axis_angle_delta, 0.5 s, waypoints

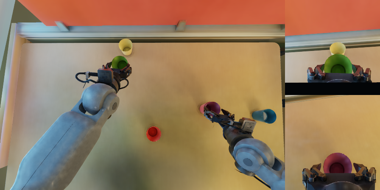R 601 -289 106, 48 -6 -88, -14 -99 -1, 88. L 802 172 198, 68 -3 -74, -7 -100 -2, 75. Camera 588 62 808, 11 1 -99, 1 -100 -1

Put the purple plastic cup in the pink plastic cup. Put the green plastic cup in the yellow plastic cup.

right position: 0.1 -0.3 -1.0; rotation: -0.20 -0.98 0.02 6.7; gripper: 8.9
left position: 3.6 -0.3 -0.7; rotation: -0.09 -1.00 0.01 6.9; gripper: 3.5
